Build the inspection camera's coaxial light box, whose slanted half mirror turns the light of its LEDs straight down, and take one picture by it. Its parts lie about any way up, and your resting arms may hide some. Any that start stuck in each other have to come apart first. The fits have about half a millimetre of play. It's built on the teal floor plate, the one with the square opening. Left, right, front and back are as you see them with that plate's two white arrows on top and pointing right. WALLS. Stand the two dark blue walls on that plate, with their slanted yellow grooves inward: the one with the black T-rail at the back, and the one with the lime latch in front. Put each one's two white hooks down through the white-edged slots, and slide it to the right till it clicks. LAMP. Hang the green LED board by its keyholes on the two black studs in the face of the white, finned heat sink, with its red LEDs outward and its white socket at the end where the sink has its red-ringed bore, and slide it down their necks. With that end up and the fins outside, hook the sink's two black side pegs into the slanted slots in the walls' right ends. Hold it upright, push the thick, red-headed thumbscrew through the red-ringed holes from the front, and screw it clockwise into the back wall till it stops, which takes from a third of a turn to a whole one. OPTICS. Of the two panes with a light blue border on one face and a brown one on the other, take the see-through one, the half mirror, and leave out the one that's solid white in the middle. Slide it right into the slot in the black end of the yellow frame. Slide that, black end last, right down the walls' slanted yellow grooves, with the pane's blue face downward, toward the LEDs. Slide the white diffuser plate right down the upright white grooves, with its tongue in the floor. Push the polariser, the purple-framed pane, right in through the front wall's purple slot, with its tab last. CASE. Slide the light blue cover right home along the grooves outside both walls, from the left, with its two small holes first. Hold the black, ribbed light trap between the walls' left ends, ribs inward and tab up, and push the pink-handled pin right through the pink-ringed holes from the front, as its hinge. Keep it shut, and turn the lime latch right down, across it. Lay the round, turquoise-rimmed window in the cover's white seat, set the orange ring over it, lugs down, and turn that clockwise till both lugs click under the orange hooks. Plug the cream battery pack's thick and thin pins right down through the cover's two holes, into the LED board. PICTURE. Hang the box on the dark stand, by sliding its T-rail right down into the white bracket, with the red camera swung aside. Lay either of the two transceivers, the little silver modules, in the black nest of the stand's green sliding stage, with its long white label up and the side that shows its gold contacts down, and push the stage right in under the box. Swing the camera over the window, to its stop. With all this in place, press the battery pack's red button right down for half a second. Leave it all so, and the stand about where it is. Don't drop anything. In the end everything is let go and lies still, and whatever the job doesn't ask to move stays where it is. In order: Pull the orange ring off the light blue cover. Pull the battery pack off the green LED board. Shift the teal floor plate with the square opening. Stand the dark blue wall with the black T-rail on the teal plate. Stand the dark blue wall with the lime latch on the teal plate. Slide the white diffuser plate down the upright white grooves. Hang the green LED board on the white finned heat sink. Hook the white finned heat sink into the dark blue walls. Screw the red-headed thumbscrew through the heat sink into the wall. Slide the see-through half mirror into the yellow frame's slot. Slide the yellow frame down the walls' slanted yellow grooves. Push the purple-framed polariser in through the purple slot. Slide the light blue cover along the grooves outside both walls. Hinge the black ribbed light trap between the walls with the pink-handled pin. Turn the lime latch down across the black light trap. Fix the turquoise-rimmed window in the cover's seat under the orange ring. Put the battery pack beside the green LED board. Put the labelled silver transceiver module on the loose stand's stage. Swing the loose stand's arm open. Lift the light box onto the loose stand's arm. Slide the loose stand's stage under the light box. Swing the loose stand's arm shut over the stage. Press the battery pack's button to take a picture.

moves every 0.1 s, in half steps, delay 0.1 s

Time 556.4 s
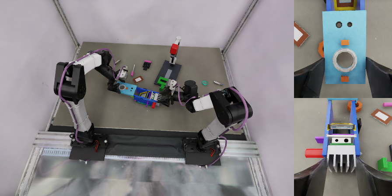C561 R520700362407526527528500596050 L467700379568571480471501404073

L507502488
L507502488
L507502488
L507502488
L507502488
L507502488
L507502488
L507502488
L505502488
L507502488
L507502488
L507504488
L505504488
L503506488
L505506486
L505506484
L507506486
L509506488
L510506490494498500490
L510506490494498500490
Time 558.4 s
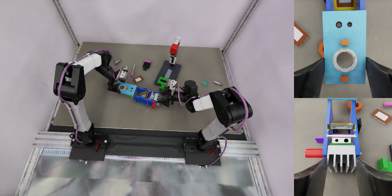C561 R520700362407526527528500596050 L467700379568571481471501404073

L510506490494498500490
L510506490494498500490
L510506490494500500490
L510506490
L510506490
L510504490
L510504490
L510504490494498498490
L510504490494498498490
L510504490
L510504490
L508504490
L504504492
L506502492
L508504490
L510502490
L512504491
L512504491
L510504492
L510504492
L510504492
L510502492
L512502491
L510502492
L510504492
L510502492
L510504492
L510502492
L510502492
L510504492
L508496490498498502490
L505490488500498504490
L505492486
L505494482
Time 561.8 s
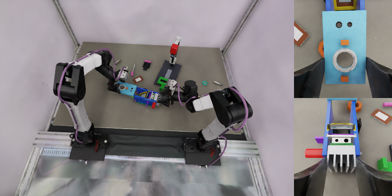C561 R520700362407526527528500596050 L467699379565573482471502404073

L505498482494496500490
L507498480492496498490
L507500480492496498490
L507500480492496498490
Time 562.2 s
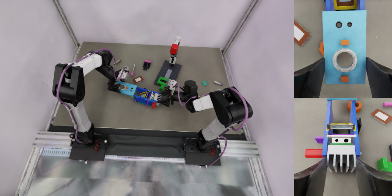C561 R520700362407526527528500596050 L467699379565574483471503404073

L505500482492496498490
L507500482492496496490
L507500482490498496490
L507500482490498496490
L507500482490498496490
L507500482490498496490
L507500482490498496490
L507500482490498496490
L507500482490498496490
L507500482490498496490
L507500482490498496490
L503500486490498496490
L501500488490498496490
L503500486490498496490
L505500484490498496490
L507500482490498496490
L509500482490498496490
L509500482490498496490
L509500482490498496490
L509500482490498496490
L509500484490498496490
L509500482490498496490
L509500482490498496490
L509500482490498496490
L509500482490498496490
L509500484490498496490
L509500482490498496490
L509500482490498496490
L509500484490498496490
L509500482490498496490
L505500484490498496490
L501500484490498496490
L503500482490498496490
L505500480490498496490
L507500480490498496490
L509500478490498496490
L509500480490498496490
L509500480490498496490
L509500480490498496490
L509500480490498496490
L509500478490498496490
L509500478490498496490
L509500480490498496490
L509500480490498496490
L509500478490498496490
L509500478490498496490
L509500478490498496490
L509500480490498496490
L509500480490498496490
L511500479488498499490
L515500479488498499490
L517500481486498499490
L521500481486498499490
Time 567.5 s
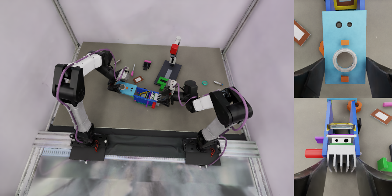C561 R520700362407526527528500596050 L467699379564575483471503404073

L521500483486498497490
L521502481486498497490
L521502481486496495490
L519502481486498495490
